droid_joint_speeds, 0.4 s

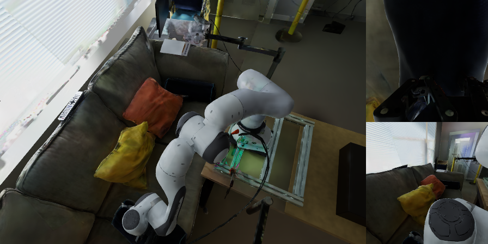R joints 62 77 6 -69 -9 147 71, 272 640 290, -1 1 -100, 0 100 1, 41. Camera 49 629 1448, 26 -49 -83, -89 -45 -1

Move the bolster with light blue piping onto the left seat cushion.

[0.00, 0.00, 0.01, -0.01, -0.04, 0.01, 0.04, 0.46]
